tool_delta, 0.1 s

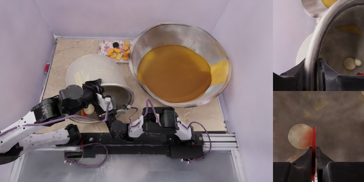R -179 806 321, -46 -5 88, -6 100 3, 5. L -131 642 356, 61 36 71, 12 84 -52, 19. Camera 965, 4 89 45, 100 -4 0

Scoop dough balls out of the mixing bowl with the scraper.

R527458452497491502495 L500500500500500500481
